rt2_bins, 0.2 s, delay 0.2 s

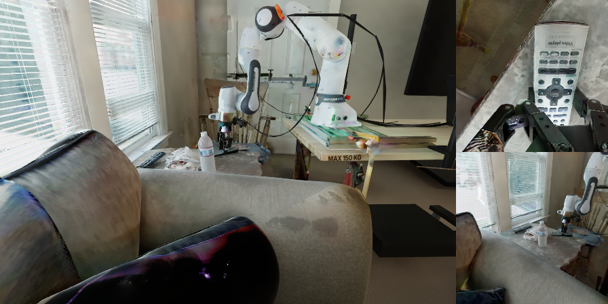R 497 -112 18, 8 4 -100, -47 88 0, 51. Camera 491 1132 469, -2 -94 -34, -100 2 0

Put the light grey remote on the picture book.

0 128 124 150 128 128 126 225
